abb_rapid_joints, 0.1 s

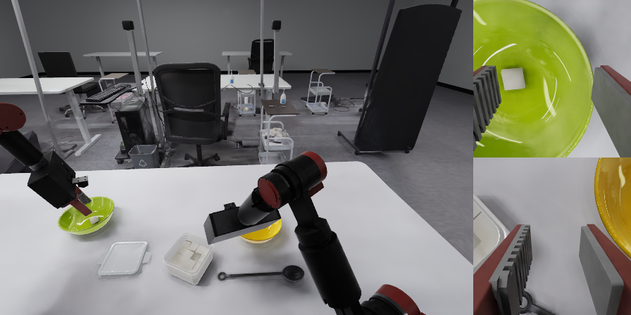R joints 155 -117 -111 -76 4 111 16, 495 23 92, 48 25 -84, 38 -92 -5, 26. L joints -147 -67 107 -78 -50 115 37, 588 437 99, 16 -27 -95, -85 -52 1, 47. Torso joints 397. Base. Camera 100 2 541, 86 0 -50, 0 -100 0
T_ROB_R: MoveAbsJ [155.0,-117.3,-110.7,-76.2,4.1,111.4,16.1], vmax, fine, tool0;
T_ROB_R: g_MoveTo 25.6;
T_ROB_L: MoveAbsJ [-147.5,-67.1,107.0,-78.2,-49.7,115.2,37.0], vmax, fine, tool0;
T_ROB_L: g_MoveTo 47.4;
Set_torso [397.1];
Set_base [0.0,0.0,0.0];

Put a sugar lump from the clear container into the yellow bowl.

T_ROB_R: MoveAbsJ [155.1,-125.3,-114.8,-74.4,-2.8,109.5,20.7], vmax, fine, tool0;
T_ROB_R: g_MoveTo 25.1;
T_ROB_L: g_MoveTo 48.4;
